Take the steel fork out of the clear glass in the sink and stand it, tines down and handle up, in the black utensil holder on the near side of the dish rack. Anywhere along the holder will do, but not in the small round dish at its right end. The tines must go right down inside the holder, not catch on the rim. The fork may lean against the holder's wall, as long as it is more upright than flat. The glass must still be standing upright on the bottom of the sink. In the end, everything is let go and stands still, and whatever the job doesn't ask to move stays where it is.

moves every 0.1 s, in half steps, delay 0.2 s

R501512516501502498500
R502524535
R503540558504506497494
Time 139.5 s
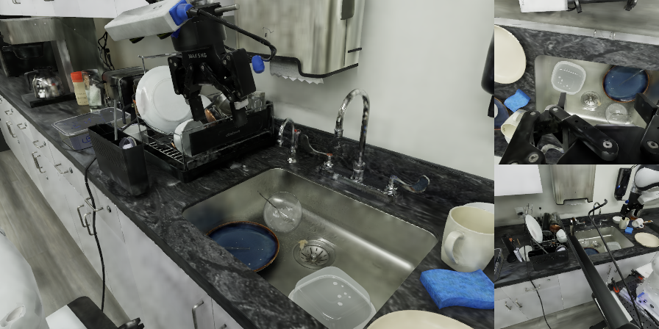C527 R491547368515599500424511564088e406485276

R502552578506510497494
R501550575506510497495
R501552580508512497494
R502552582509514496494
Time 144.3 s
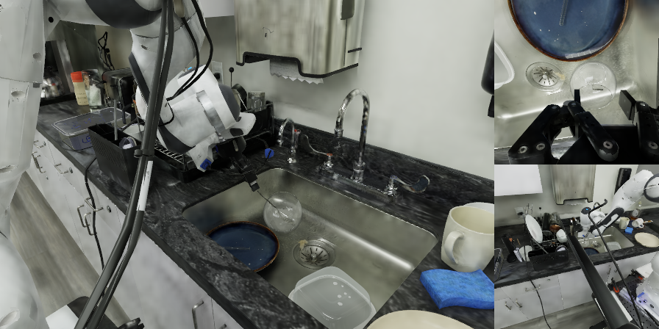C527 R501618448536592514463501593055e459492344

R504500505
hold
hold
hold
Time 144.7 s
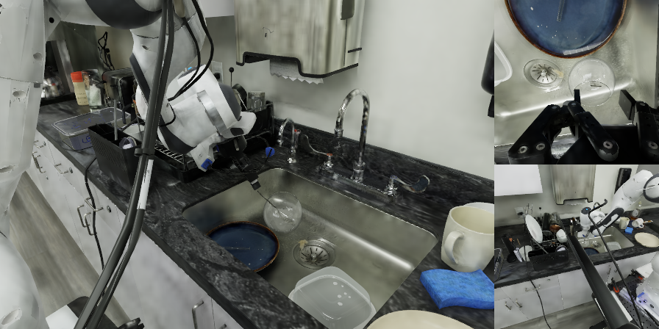C527 R502618449537592515463500593055e459492345

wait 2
R505510503
R512522506500502500500
R519538510500502500491
R522546514502502501491
R522548514502502501493
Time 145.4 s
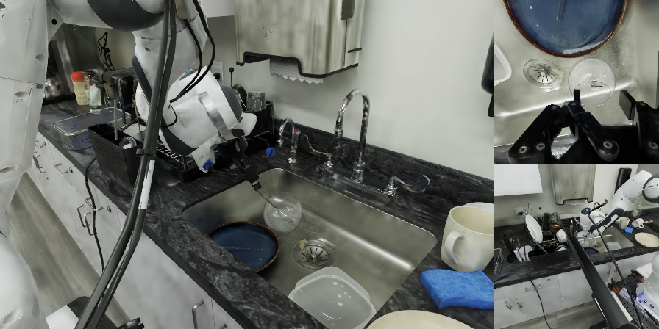C527 R503619449538591515463500593054e460493346

R518542514
R512528511
R508522511
R509516509
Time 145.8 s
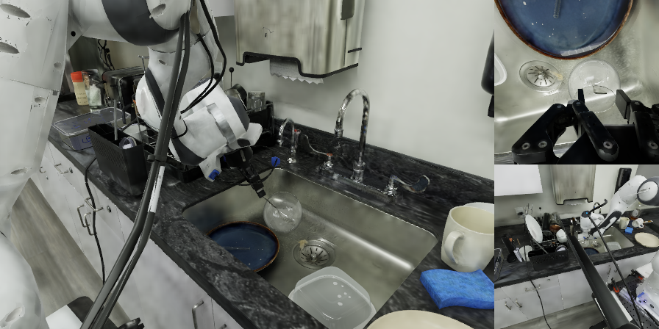C527 R506626450538591515464500593046e463497349

R508516506
R508516506
R506512505
R506512505
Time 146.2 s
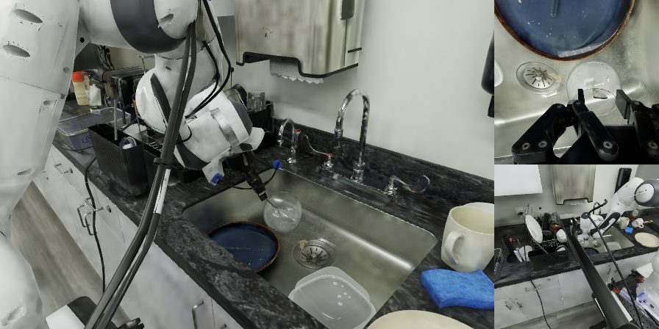C527 R507629451538591515464500593046e464499351

R506514505
R504510505
R503506504
R503502504
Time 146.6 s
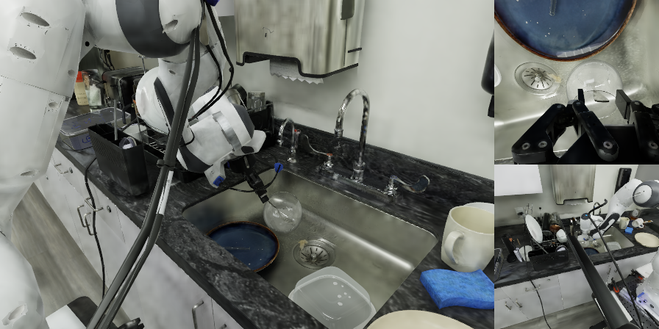C527 R508631451538591515464500593046e465501352

hold
hold
hold
hold
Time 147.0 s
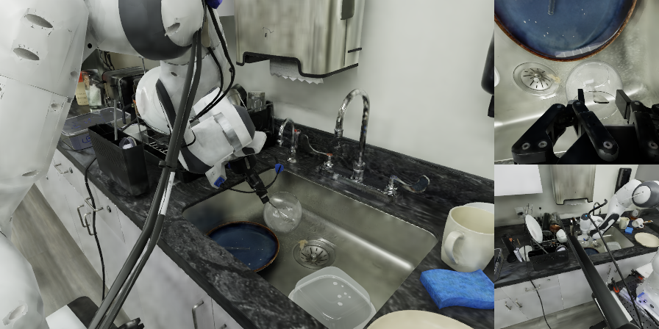C527 R508631452538591515464500593046e465501353

hold
R499502497500500500460
R498500499500500500460
R498500499500500500460
R498500499500500500466
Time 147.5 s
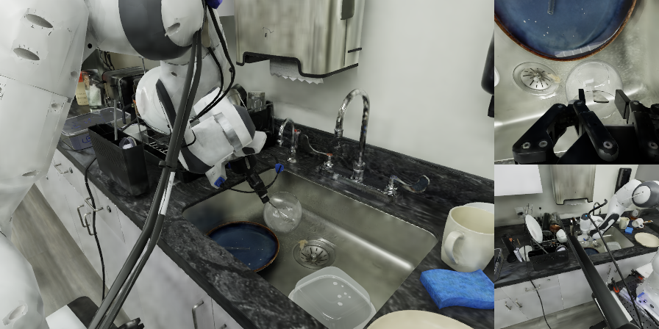C527 R508631452538591515464500593039e465501353

R499500497500500500475
R501500498500500500482
R501500498500500500482
R501500498500500500482
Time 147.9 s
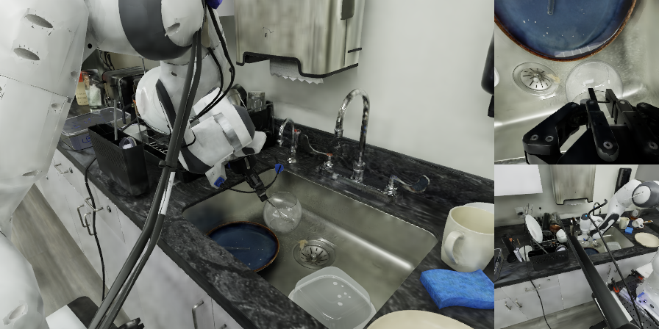C527 R508631452538591515464499593018e465501352

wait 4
R495486497
R491472495
R483444493
R474414489
R466380482497498505490
R462358469494494508490
R463342458492492511490
R463336449491490513490
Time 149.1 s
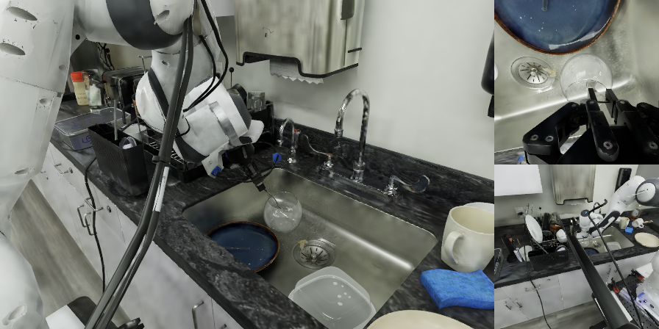C527 R506622455537591518464497593018e462497349

R456338446490488515490
R449342446489486517490
R437348449488484519490
R426352452489482521490
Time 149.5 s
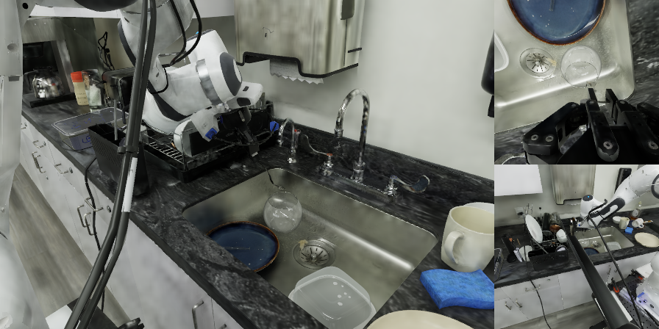C527 R503598453531594518461495592018e455487338

R411360458490480524490
R400366466490478524490
R385376474491476527490
R373388479491476529490
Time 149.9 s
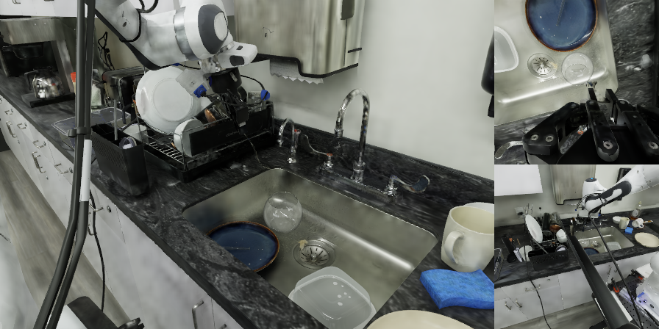C527 R493576448521596516456494589018e445481328

R375410484491476529490
R381428490492478528490
R388442493493478526490
R413460493494482520490
